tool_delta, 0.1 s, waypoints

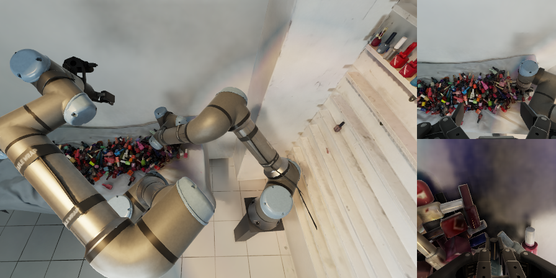R -217 1048 644, 17 97 -18, 95 -21 -25, 14. L -430 516 532, -5 87 49, 100 3 4, 87. Camera 1145, 0 82 57, 100 0 0

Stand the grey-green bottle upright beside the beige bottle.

R498505481499500500486 L500500500500500500501
